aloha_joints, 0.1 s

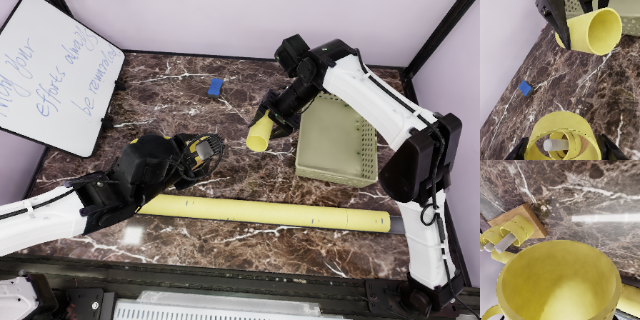R joints 34 136 131 -75 -35 54, 382 -66 140, -17 57 -81, -40 -79 -47, 51. L joints -52 86 51 5 -14 29, 306 76 182, 71 -51 -49, -71 -48 -52, 52. Camera 0 5 724, 45 -3 -89, -2 -100 2
[-0.911, 1.502, 0.888, 0.095, -0.248, 0.505, 0.56, 0.600, 2.379, 2.284, -1.306, -0.603, 0.940, 0.56]

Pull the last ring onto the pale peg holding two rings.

[-0.849, 1.564, 1.045, -0.194, -0.139, 0.481, 0.13, 0.564, 2.295, 2.166, -1.402, -0.564, 0.673, 0.12]
